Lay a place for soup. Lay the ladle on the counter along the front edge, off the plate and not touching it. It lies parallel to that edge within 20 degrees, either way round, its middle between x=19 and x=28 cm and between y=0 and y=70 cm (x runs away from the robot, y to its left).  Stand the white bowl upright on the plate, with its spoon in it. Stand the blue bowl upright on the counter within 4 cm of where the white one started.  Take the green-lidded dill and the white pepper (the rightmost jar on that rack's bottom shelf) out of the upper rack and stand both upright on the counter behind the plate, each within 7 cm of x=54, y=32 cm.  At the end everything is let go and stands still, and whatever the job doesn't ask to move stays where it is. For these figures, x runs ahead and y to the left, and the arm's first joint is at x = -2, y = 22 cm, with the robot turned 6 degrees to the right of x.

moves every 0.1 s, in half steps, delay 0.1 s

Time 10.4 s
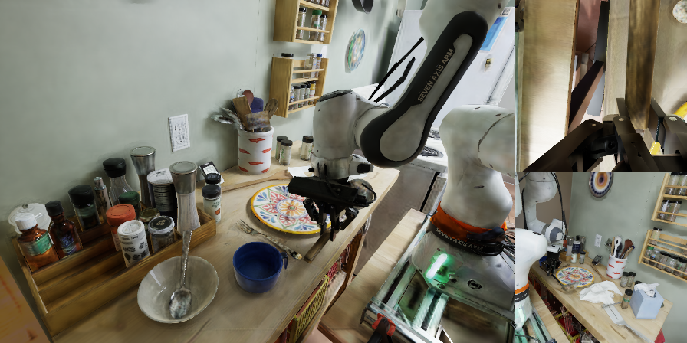C526 R553605373512599491421515560022e619451372

R496528498503506501490
R495528496
R495530496
R495526496
R493520497
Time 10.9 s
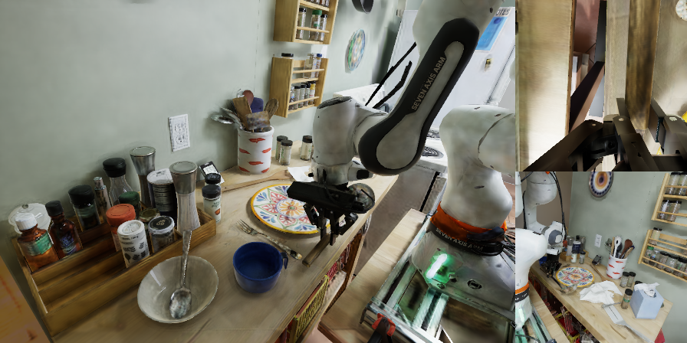C526 R553609372512599491423515562022e614451371

R494514499
R493510500
R493508500
R493506500
R493506500
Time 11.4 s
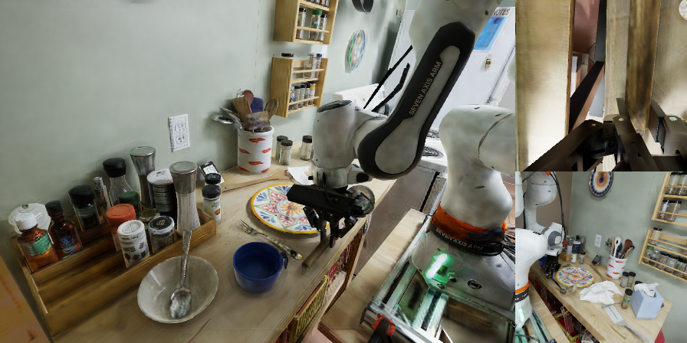C526 R553610372512599491423515562022e612451371

R496506501
R497504499
hold
hold
hold
